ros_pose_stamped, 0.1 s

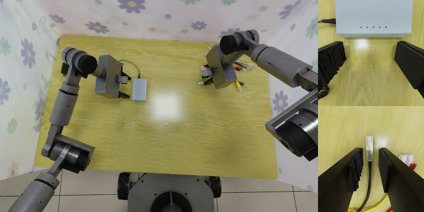R 537 -148 35, -3 16 -99, 98 20 0, 23. L 509 204 30, -2 -38 -92, -100 6 -1, 72. Camera 253 73 794, 22 -1 -98, -2 -100 1
right_pose: {position: {x: 0.5370, y: -0.1478, z: 0.0346}, orientation: {x: -0.632, y: -0.771, z: -0.051, w: 0.062}}
right_gripper: {position: 0.0230}
left_pose: {position: {x: 0.5090, y: 0.2044, z: 0.0303}, orientation: {x: 0.672, y: -0.715, z: 0.136, w: 0.139}}
left_gripper: {position: 0.0720}

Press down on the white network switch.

right_pose: {position: {x: 0.5361, y: -0.1498, z: 0.0319}, orientation: {x: -0.631, y: -0.771, z: -0.052, w: 0.062}}
right_gripper: {position: 0.0220}
left_pose: {position: {x: 0.5081, y: 0.2021, z: 0.0240}, orientation: {x: 0.672, y: -0.715, z: 0.135, w: 0.139}}
